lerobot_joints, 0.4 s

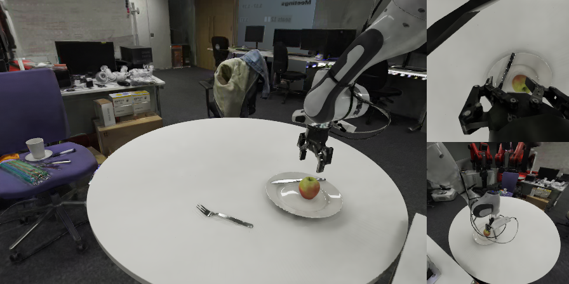R joints -27 20 1 -132 0 153 -91, 478 -234 93, 2 0 -100, -90 43 -2, 87. Camera 179 568 566, 63 -64 -43, -72 -70 0
{"j1.pos": -27.4, "j2.pos": 19.6, "j3.pos": 1.2, "j4.pos": -131.5, "j5.pos": 0.2, "j6.pos": 152.9, "j7.pos": -91.1, "grip.pos": 100}

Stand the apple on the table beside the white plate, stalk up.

{"j1.pos": -24.0, "j2.pos": 13.4, "j3.pos": 1.3, "j4.pos": -138.2, "j5.pos": -0.8, "j6.pos": 153.0, "j7.pos": -87.7, "grip.pos": 100}
